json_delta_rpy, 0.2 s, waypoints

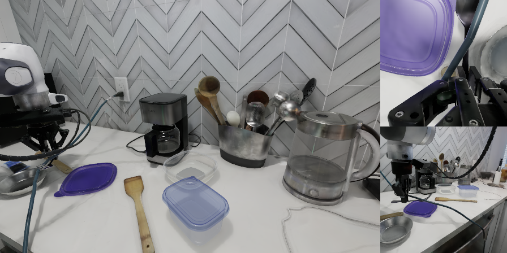R 455 270 93, 0 -1 -100, -82 57 -1, 12. Camera 242 -422 400, 78 51 -36, 53 -84 -3

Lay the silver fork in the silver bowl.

{"arm": {"position": {"x": 0.4, "y": 2.5, "z": 1.3}, "rotation": {"roll": 0.1, "pitch": 0.1, "yaw": 0.1}, "grip": 0.00}}
